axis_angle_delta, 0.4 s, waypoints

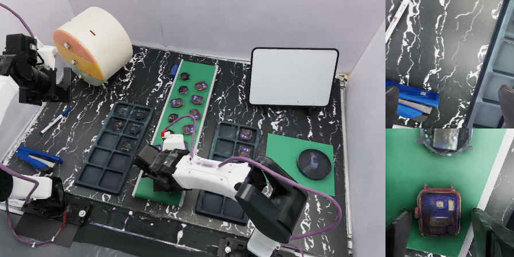R 145 -23 50, 47 11 -87, 27 -96 3, 56. L 256 370 199, 50 13 -86, 25 -97 0, 89. Camera -192 -159 888, 54 13 -83, 23 -97 0

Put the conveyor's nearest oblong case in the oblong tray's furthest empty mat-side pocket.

right position: 0.1 0.2 -0.1; rotation: 0.88 -0.41 -0.23 0.6; gripper: 5.7
left position: 0.0 0.0 0.0
